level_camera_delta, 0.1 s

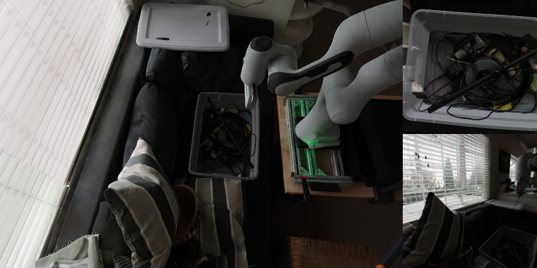R 188 905 644, -2 100 1, 3 -1 100, 78. Camera 1547, -1 89 45, 100 1 0

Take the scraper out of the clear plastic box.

R466545535502494502500
